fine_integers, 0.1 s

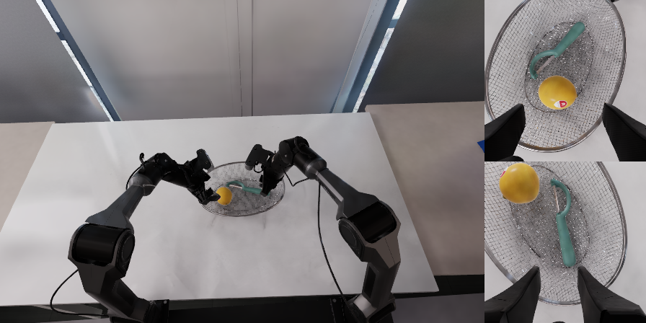R 373 -56 143, 16 28 -95, 91 -42 3, 37. L 352 120 140, 16 -53 -83, -90 -42 9, 79. Camera -86 7 923, 56 1 -83, -1 -100 -2
37254,-5554,14295,-24884,-16001,-4325,3693,35165,12025,13981,22840,-14093,6137,7920

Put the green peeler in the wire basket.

35401,-7231,16042,-25419,-14643,-4932,3752,33160,13498,16233,23751,-13027,6566,7940
